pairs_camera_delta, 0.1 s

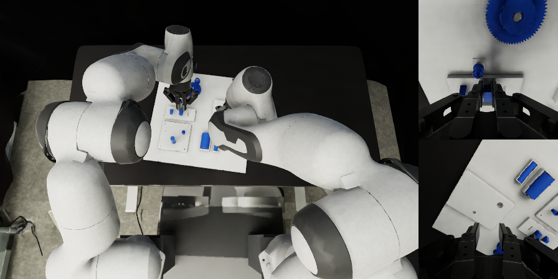R 74 -111 1025, -11 8 99, -89 44 -13, 28. L -106 -128 1163, -4 61 79, 99 13 -5, 11. Camera 1108, 0 -31 -95

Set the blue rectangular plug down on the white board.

R: grip=-1 | L: grip=+14
